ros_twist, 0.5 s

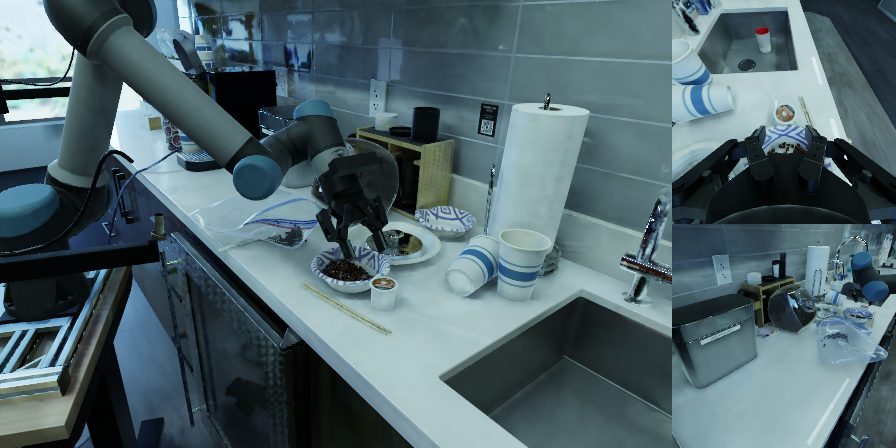R 616 -192 90, 22 -61 -76, -94 -34 0, 61. Camera 391 -888 460, 22 89 -40, 97 -23 1

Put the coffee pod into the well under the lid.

twist: {linear: {x: 0.006, y: -0.013, z: 0.000}, angular: {x: -0.04, y: -0.02, z: 0.00}}
gripper: {position: 0.066}
